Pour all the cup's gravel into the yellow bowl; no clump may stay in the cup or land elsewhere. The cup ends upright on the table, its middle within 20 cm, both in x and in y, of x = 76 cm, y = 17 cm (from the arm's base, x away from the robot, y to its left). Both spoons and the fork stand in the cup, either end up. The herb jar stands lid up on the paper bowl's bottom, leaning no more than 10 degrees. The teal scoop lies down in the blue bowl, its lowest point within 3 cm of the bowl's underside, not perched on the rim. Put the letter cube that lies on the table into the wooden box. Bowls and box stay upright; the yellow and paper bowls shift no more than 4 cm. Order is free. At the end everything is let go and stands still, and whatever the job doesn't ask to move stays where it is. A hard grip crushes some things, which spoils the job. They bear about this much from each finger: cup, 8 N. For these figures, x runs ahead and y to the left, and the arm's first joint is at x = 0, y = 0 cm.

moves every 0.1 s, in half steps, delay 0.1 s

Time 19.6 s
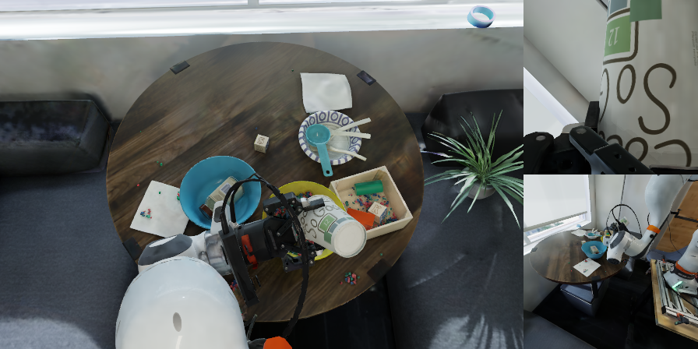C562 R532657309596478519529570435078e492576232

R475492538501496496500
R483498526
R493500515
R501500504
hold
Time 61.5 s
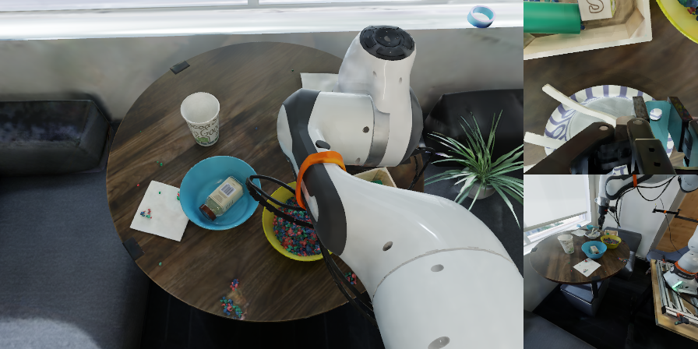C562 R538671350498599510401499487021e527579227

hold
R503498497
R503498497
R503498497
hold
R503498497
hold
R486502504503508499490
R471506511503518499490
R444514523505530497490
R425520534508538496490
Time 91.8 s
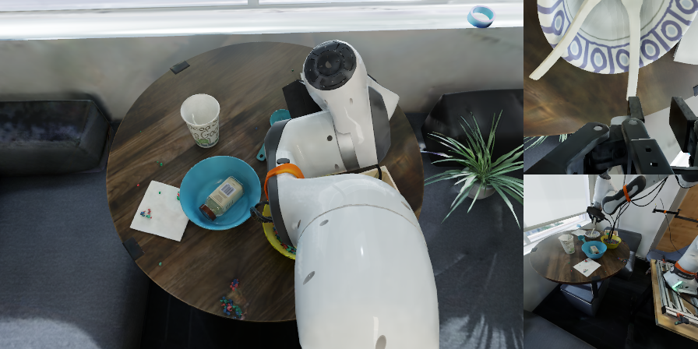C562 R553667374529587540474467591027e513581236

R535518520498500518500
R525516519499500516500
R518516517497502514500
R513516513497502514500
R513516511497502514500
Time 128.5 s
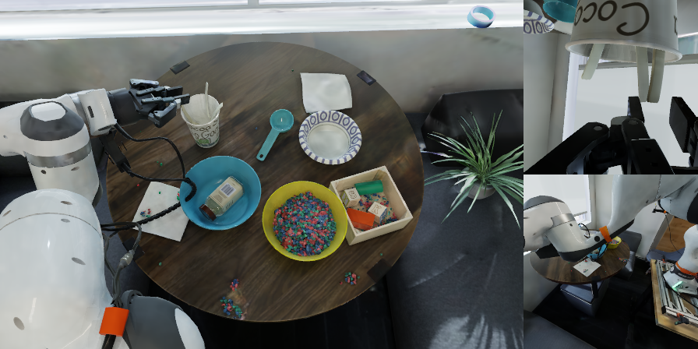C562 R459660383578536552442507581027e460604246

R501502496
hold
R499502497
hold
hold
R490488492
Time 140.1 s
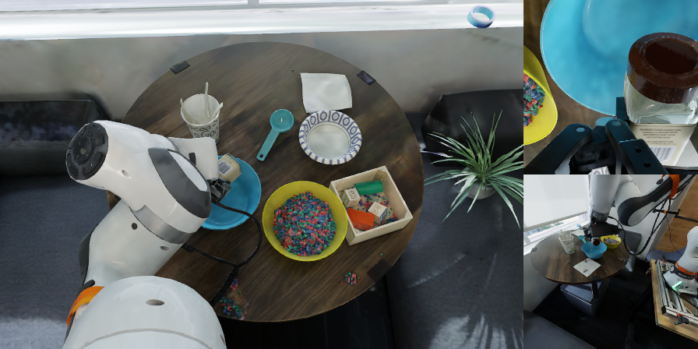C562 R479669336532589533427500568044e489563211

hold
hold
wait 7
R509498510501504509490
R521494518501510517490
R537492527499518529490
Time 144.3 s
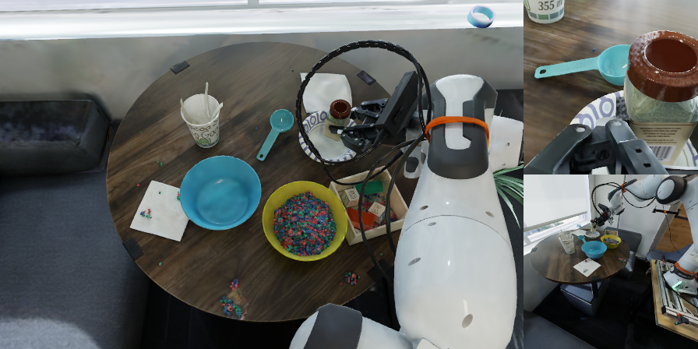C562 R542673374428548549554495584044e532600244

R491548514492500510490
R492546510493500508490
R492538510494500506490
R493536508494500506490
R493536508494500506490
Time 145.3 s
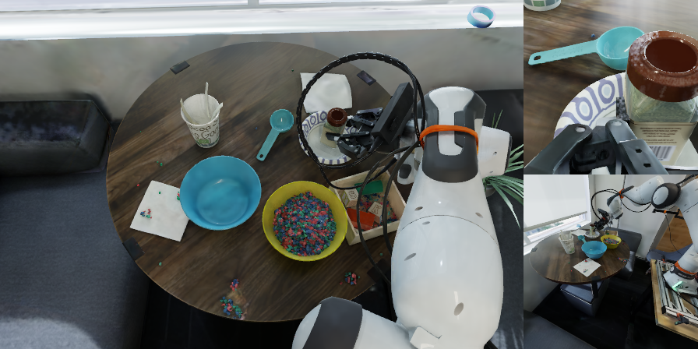C562 R541681375426547548554497584044e533606246

R495530509496500505490
R495526509
R496522507
R494522506
R494520506
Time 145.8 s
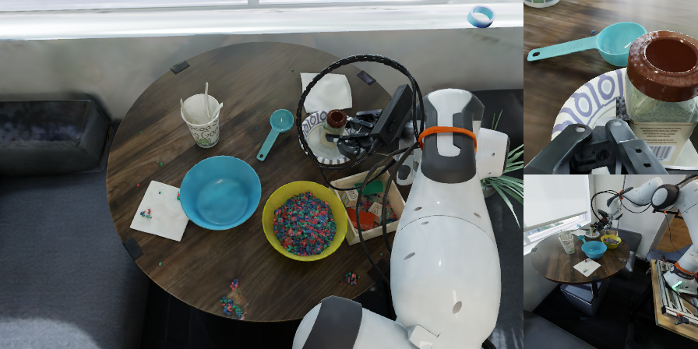C562 R541683375426547548554498584044e534607246

R494520506
R496514505
R499506504
hold
R498496499
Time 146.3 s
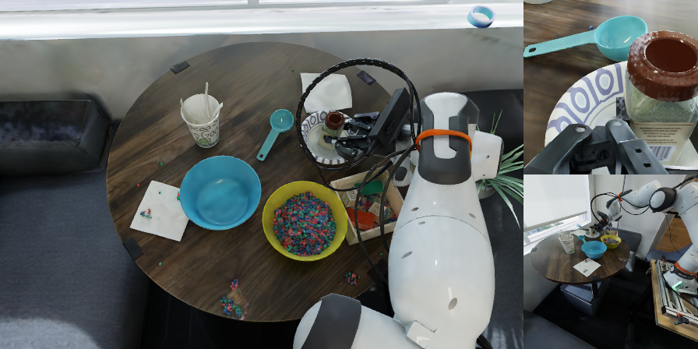C562 R541686376426546548554499584044e534610247

R497496497
R497498495
R497500495
R499500496
R499500496
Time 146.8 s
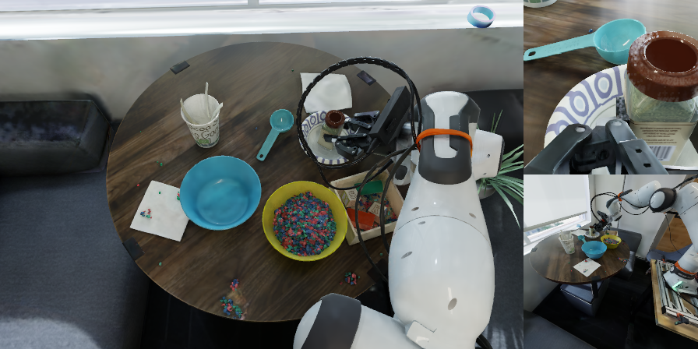C562 R541685376425546548554500584044e534610248

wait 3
R499500496499500497523
R499500496499500497523
R499500496499500497523
R499502496499500497516
R499504496498500499507
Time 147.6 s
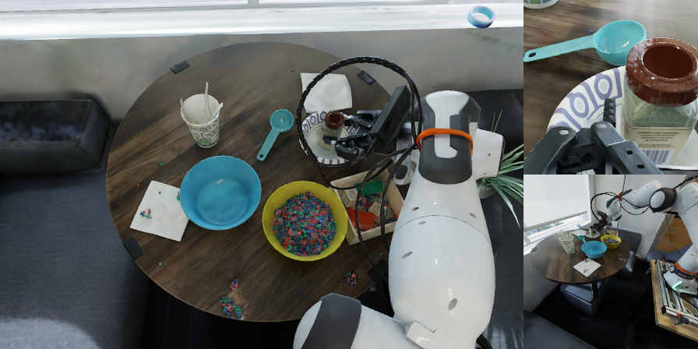C562 R541685376425546548554500584063e534610248

R499506496
R499508496
R499508496
R499506496
R499504497
hold
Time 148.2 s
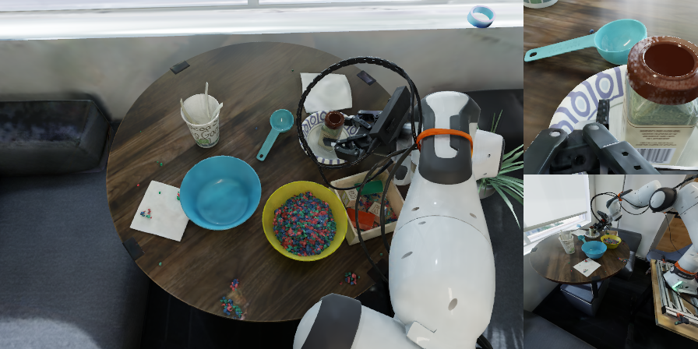C562 R541685376425546548554501584066e534610247

hold
R514488490
R527476482
R544454469
R556436460
R553412461
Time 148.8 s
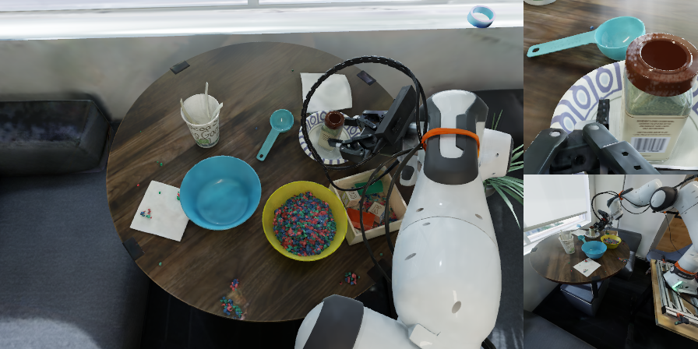C562 R544682374426547548554500584066e534608246

R546396465
R520402473501494496500
R499414478503486491500
R474444483505476480500
R460466487506468475500
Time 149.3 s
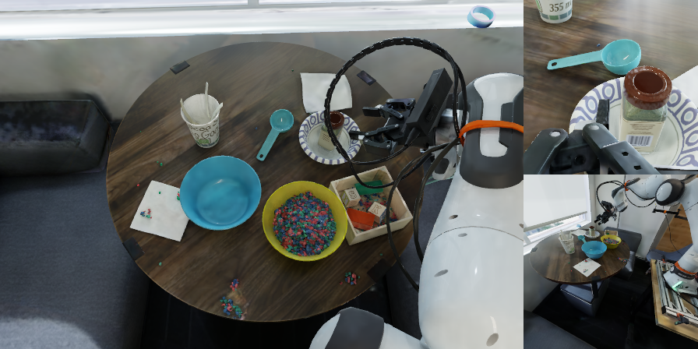C562 R551665368426549545551498586066e535601242

R452490492508460469500
R448502497512456466500
R449510500512456464500
R453514501512454464500
R456514500512454464500
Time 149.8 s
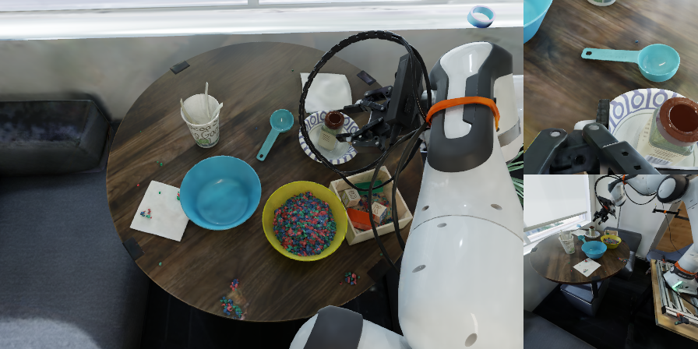C562 R541663365428562529528488595066e531598243

R458512500513454467500
R459512503513454467500
R458512505513452467500
R458512507513452467500
R459510509513452467500
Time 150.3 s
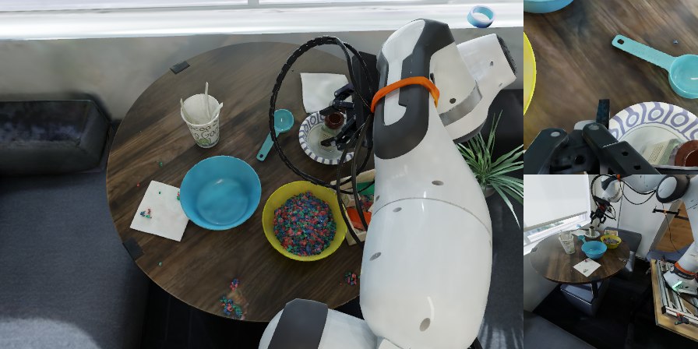C562 R531666363437576514498480598066e524598246

R458512511512452466500
R460512512512452466500
R461512516512452466500
R462512519513452467500
R464512524513452467500
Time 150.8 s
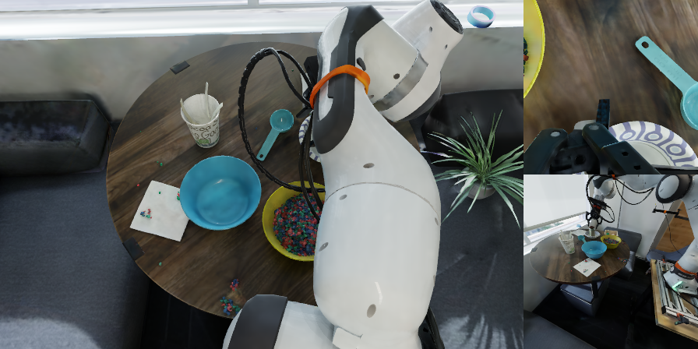C562 R522668363453588502467480592066e516598249

R465512528514452465500
R466514533516452465500
R464514537516452465500
R464516537516452465500
R467514535513454468500
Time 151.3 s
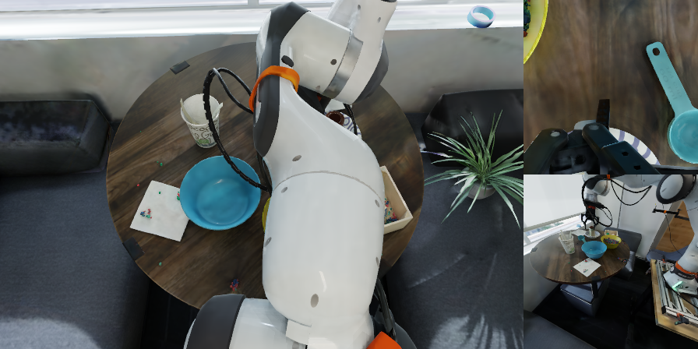C562 R515670365473596496439487578066e508598251

R476512532512464477500
R480510529511468480500
R486510529510472482500
R487512525510474484500
R485514525509474486500
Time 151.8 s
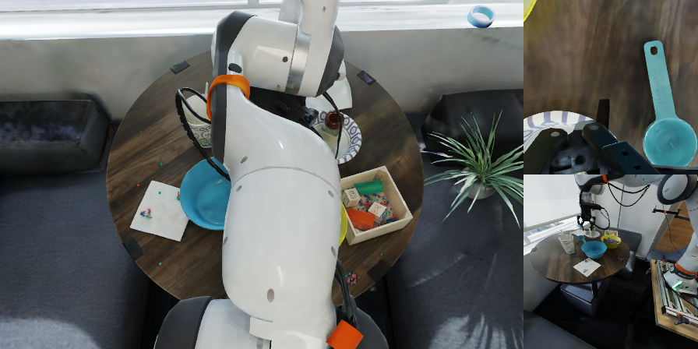C562 R510671368489599496424494565066e502597252

R487514521508480490500
R485514520506480489500
R485516520506478489500
R485516520506478489500
R487516521507482492500
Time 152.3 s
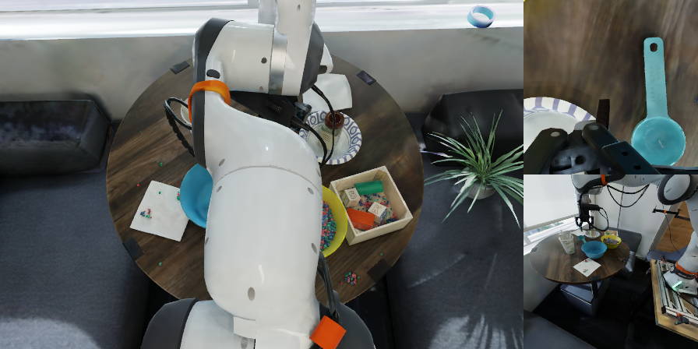C562 R507672370498600497417500556066e499597252

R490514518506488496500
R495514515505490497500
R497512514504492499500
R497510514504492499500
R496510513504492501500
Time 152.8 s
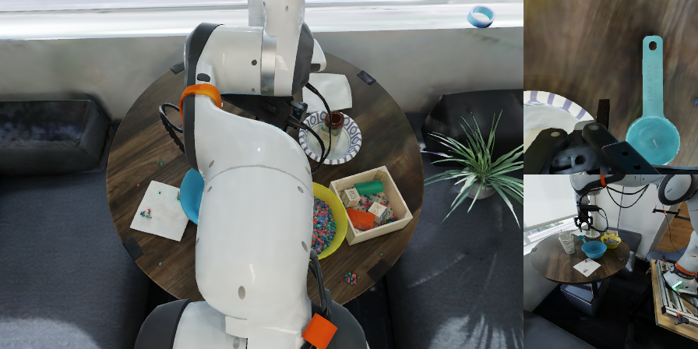C562 R507672370500600498416501554066e498597252

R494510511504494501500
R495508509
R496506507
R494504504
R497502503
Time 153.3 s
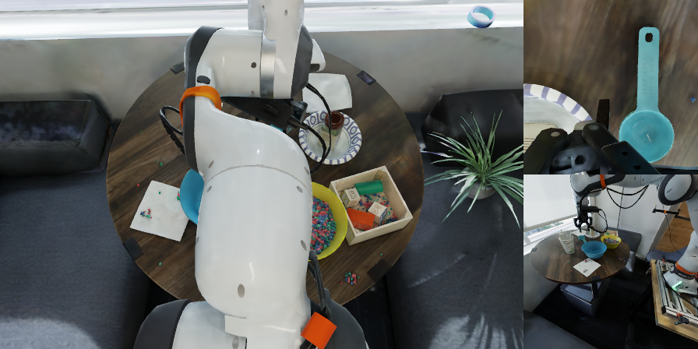C562 R507673371500600499414501551066e497598252

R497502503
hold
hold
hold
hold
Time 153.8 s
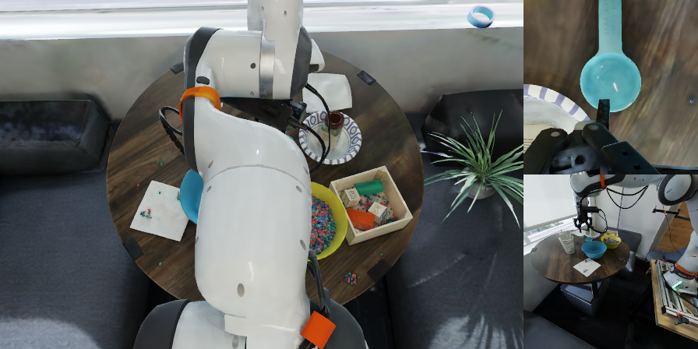C562 R506674372500600499414501551066e497598252

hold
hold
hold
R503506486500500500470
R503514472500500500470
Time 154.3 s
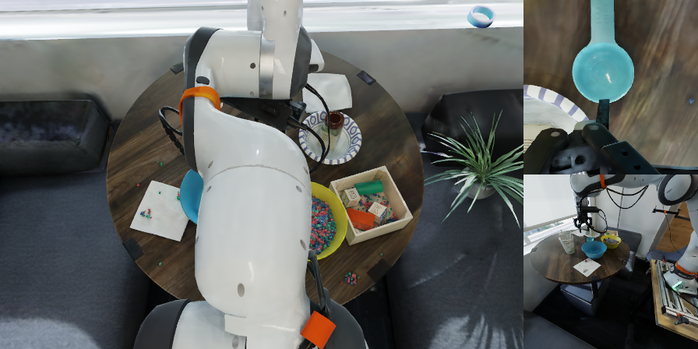C562 R506674372500600500414500551065e497597252

R504526444500498500473
R504534415497498501482
R502524412497496501492
R500522405
R500524405
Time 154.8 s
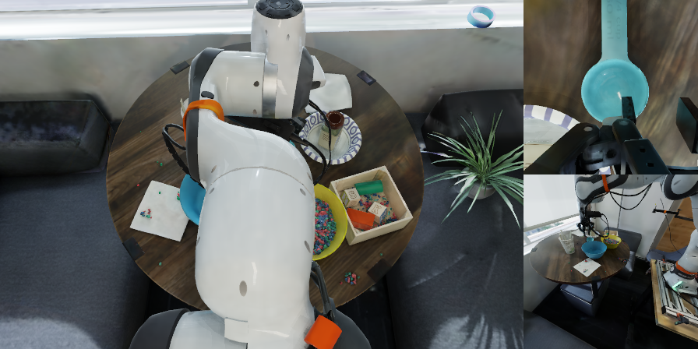C562 R507680367500600500414500551036e497592248

R498530417
R500534432
R498534449
R500534462
R500528470
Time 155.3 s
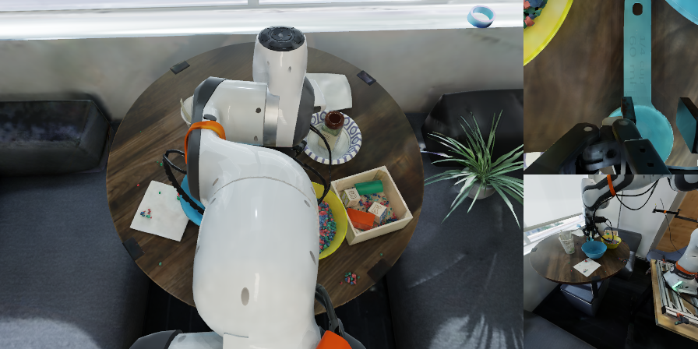C562 R507688358499600500414499550036e497586244

R500524475
R501514479
R501512484
R501512485
R501514485
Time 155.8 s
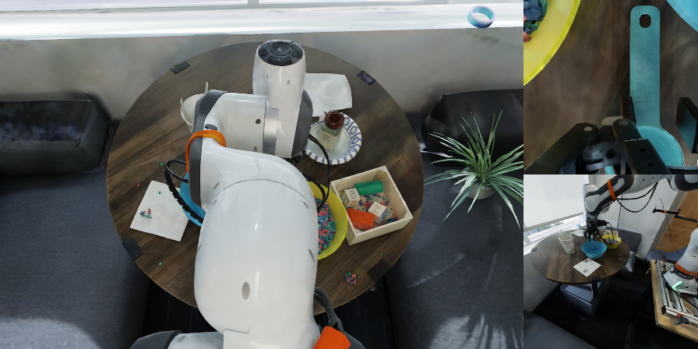C562 R507692357499600500414500550036e497586244

R500518487
R502520488
R501518490
R501514490
R501508490
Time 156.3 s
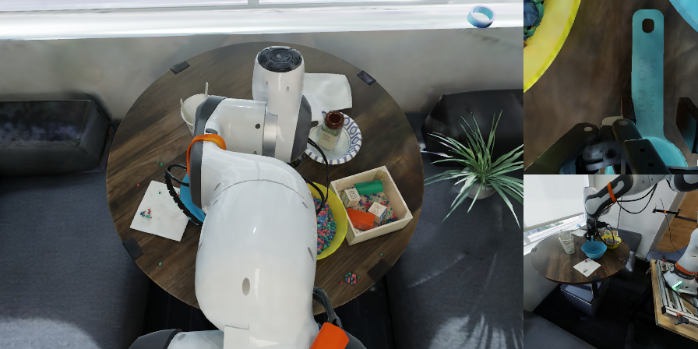C562 R507695356499600500414500550036e497587244

R503504491
R503500491
R503500491
R503500491
R503498492
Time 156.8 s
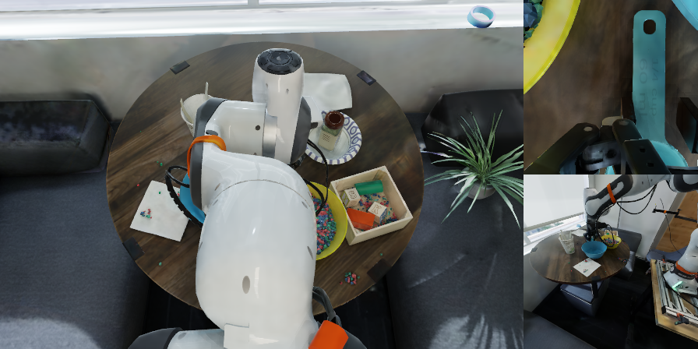C562 R507696356499600500413500550036e497587244

R503496492
R502494494
R502494494
R501494496
R501496496
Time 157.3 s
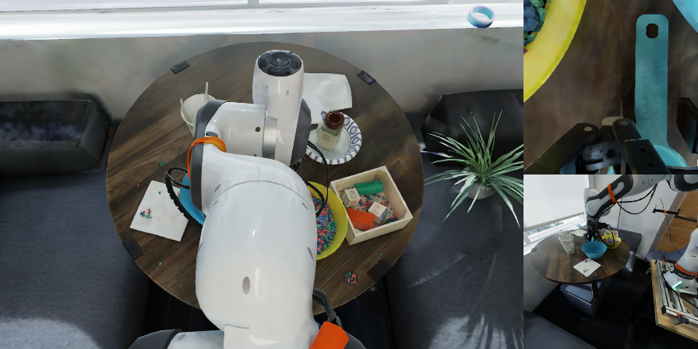C562 R507696355499600500413500550036e497587244

hold
hold
hold
hold
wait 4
R499500502500500500464
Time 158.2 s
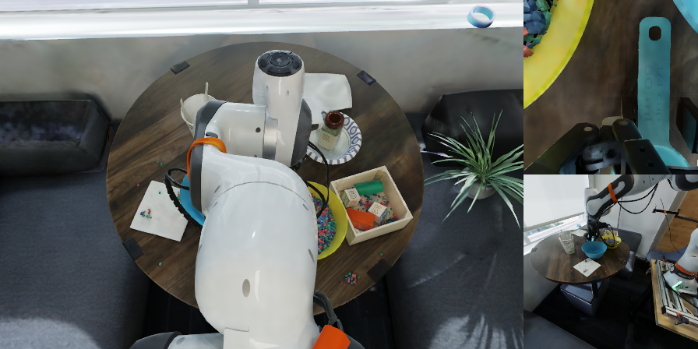C562 R507695355500600499413500550036e497586243

R499500502500500500464
R501500503500500500467
R501500503500500500476
R501500503500500500480
R499500502500500500480
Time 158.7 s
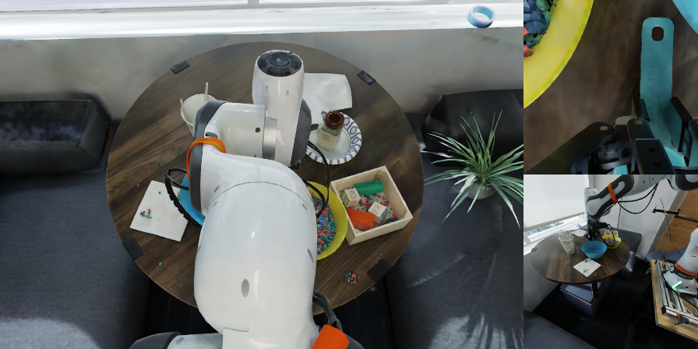C562 R507695355500600500413500550021e497586243

R499500502500500500480
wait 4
R499480502
R499460502
R499424502
R501392498
R501392492
R499404489
R499440489
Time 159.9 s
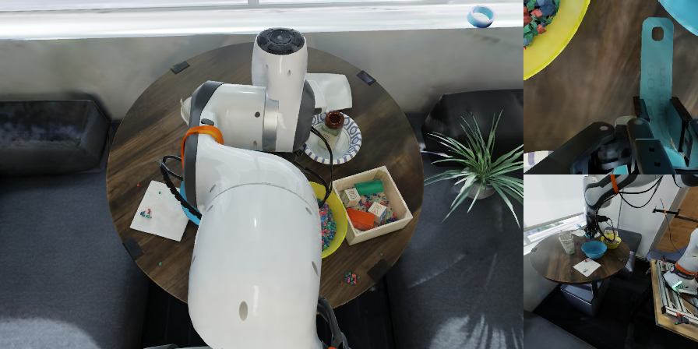C562 R508680357500600502413499549021e497583240

R499472489
R499492489
R499500491
R499500491
R499500491
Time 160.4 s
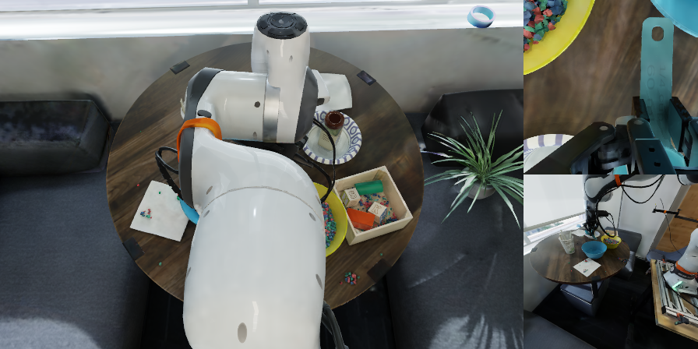C562 R507677356500600502413499549021e497581238

R499498496
hold
hold
hold
hold
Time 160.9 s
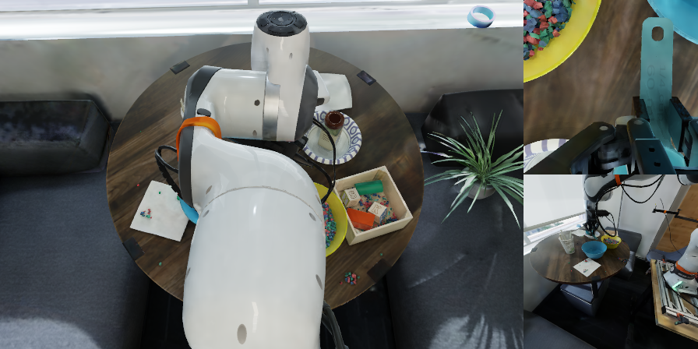C562 R507676355500600500413500549021e497581239

R501504503
R501504503
R499504502
hold
hold
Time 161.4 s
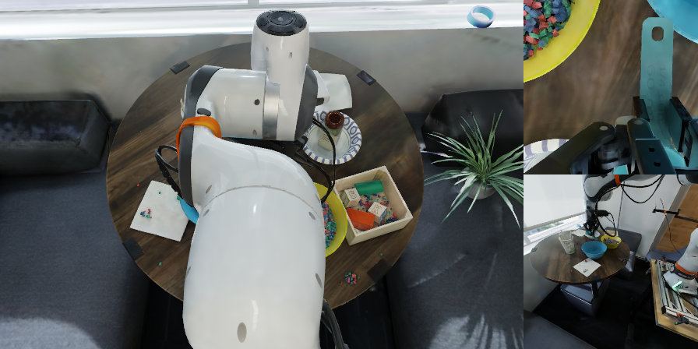C562 R507676355500600499413500550021e497581239

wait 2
R485492489495500503490
R468484476489500507490
R446474461482500511490
R429466453476500515490
R418462449475502519490
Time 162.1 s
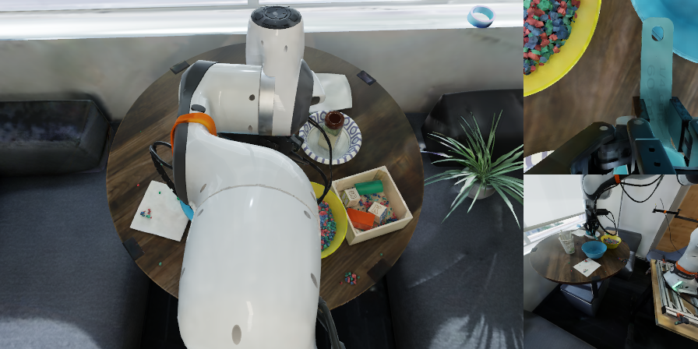C562 R503674350498600491413503549021e496581239

R412464447473502523490
R410468446473504525490
R409474446473504525490
R430482464481502519490
R430500464481502519490
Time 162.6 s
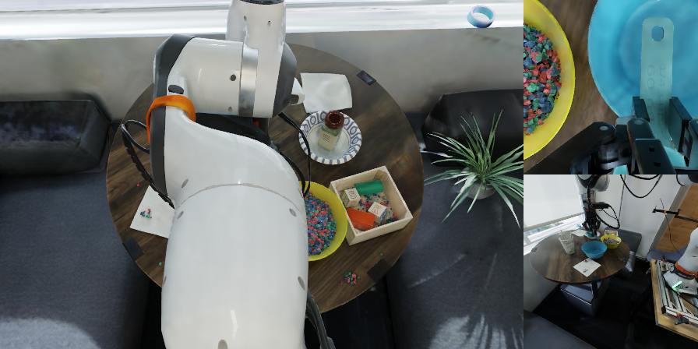C562 R490669341490596476413503550021e495582239

R425514460478502520490
R437516468481504519490
R442532472483504518490
R449544476486504516490
R458538481489502515490
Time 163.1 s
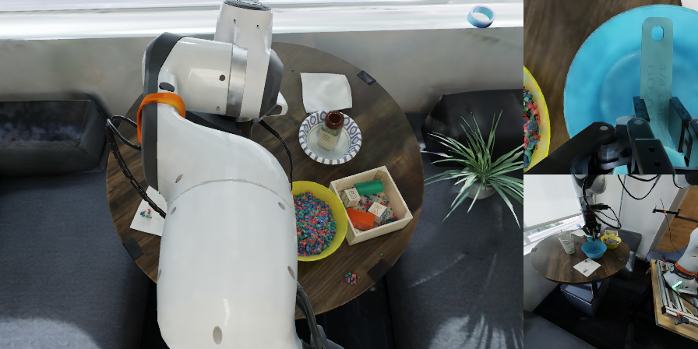C562 R481672334483592465414503550021e494584241

R467544487492502512490
R475544492497502509490
R480542495499502510490
R482536498501504509490
R481534500503504510490
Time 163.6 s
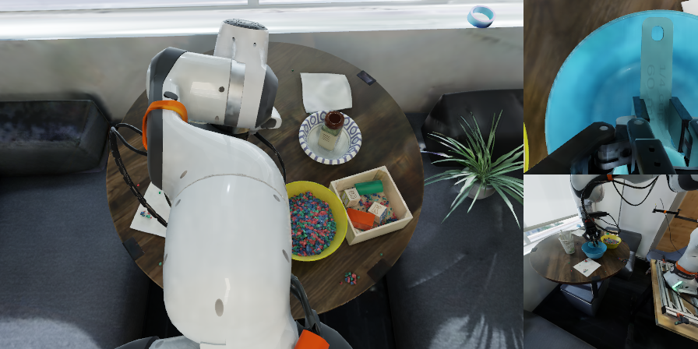C562 R478680332481590460413504550021e494587244

R483530501503502510490
R481526500503502510490
R483522501505502510490
R483520501506502508490
R484520499506502508490
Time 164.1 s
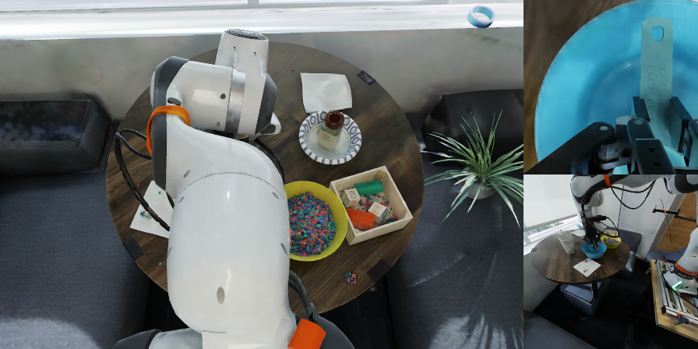C562 R478685332481589459414505550021e494589246

R484522499505502510490
R482518496503502510490
R484512499503502510490
R484508499505500510490
R483504501505500510490
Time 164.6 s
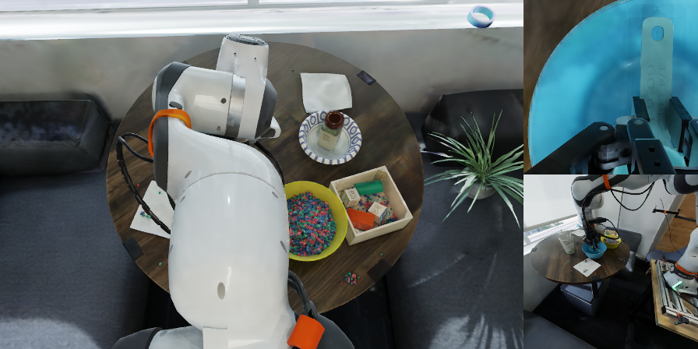C562 R478687332481589459414505551021e494589246

R483504501506500508490
R484504499505500510490
R488502498504500508490
R493500496503500505490
R496500494
